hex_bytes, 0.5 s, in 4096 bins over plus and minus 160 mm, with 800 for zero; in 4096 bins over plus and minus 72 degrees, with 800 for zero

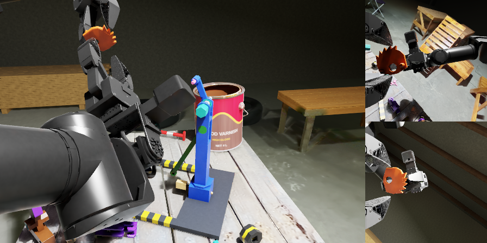R -154 92 538, -30 -49 82, 48 66 57, 55. L -164 71 570, 30 50 -81, -68 71 18, 55. Camera 467, 0 41 91, 100 0 0

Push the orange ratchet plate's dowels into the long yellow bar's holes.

7F87F888E7E980D7FD406800800800800800800DA8
